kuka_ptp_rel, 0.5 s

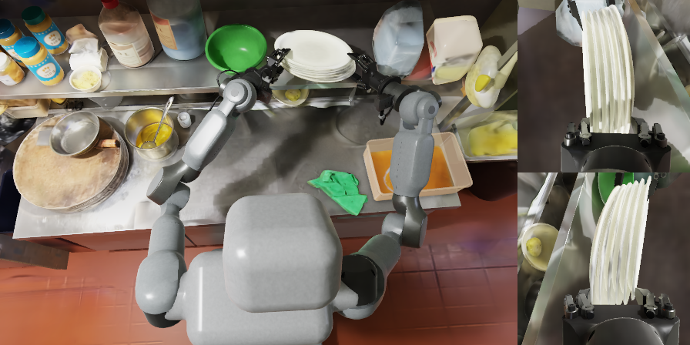R joints 155 -49 -146 84 -33 28 -61, 713 -342 396, 83 43 -35, 31 16 93, 67. L joints -1 -83 15 -74 49 5 45, 747 -132 399, 74 -59 -34, -26 21 -94, 61. Camera -43 -9 1322, 38 -1 -93, -5 -100 -1

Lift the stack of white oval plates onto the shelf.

R: PTP_REL {A1 6.53, A2 -3.17, A3 -4.91, A4 -15.04, A5 -7.37, A6 8.14, A7 8.48}
R: GRIP(30.4)
L: PTP_REL {A1 -3.39, A2 -3.08, A3 5.33, A4 14.63, A5 -2.96, A6 -2.19, A7 -10.56}
L: GRIP(30.4)
